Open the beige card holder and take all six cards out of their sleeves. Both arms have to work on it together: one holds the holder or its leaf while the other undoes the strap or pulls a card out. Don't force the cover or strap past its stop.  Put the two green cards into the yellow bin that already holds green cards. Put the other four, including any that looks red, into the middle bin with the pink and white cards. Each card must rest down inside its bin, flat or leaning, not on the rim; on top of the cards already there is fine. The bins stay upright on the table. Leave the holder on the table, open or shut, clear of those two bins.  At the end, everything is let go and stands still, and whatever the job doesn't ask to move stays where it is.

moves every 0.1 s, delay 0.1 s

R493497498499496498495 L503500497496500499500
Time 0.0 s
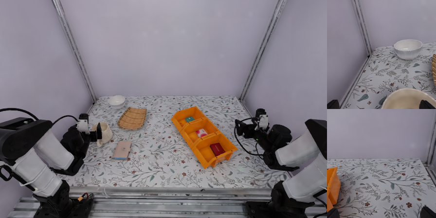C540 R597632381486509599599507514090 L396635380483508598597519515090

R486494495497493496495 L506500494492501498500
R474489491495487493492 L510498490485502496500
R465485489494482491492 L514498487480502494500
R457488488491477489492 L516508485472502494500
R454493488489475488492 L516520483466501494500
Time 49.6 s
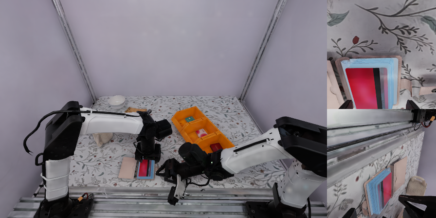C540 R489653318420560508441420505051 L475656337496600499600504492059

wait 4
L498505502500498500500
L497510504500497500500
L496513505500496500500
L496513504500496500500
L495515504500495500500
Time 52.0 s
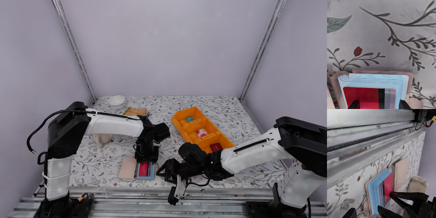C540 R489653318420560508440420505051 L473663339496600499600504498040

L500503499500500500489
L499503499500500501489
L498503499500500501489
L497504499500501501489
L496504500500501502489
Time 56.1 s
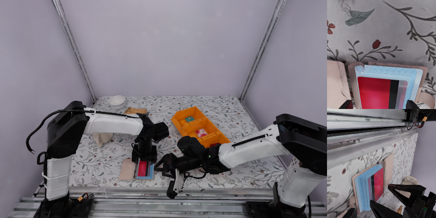C540 R487650322418556505443418500051 L470660338491600497600509499059

R504515495497498496500 L511486502502501494500
R504514496497499496500 L506490499501501496500
R504509498498499497500 L505494498500501497500
R503504499 L503497499
R502501500
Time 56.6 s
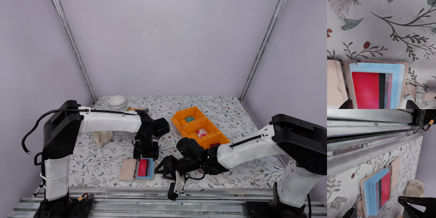C540 R487653320420559502441420501052 L472656339496600500600504499059

hold
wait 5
L499508499
L498513499
L497517499500500499500
L496517499
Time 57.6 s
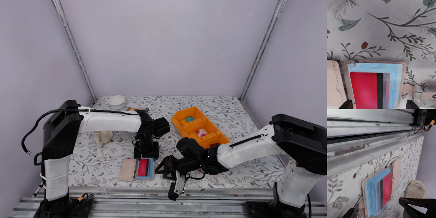C540 R488653320420560502440420501052 L473657339497600500600503498059

L496517498
L498515499
L498516499
L496517499
L497518499
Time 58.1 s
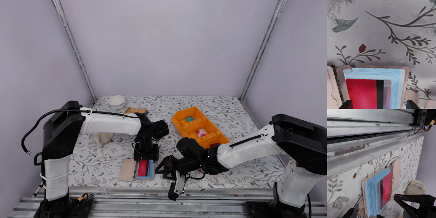C540 R488653320420560502440420501052 L473660339498600500600502498059

L496518498
L496516498
L495515498
L495514498498500502494
L495514497498500503494
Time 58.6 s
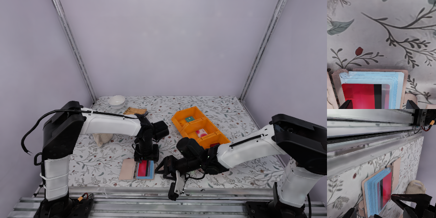C540 R488653320420560502440420501052 L473661340499600501600501498058

L494514497498500503489
L494513498498500503489
L495511498499500502489
L497506499499500501489
L498505499499500501489
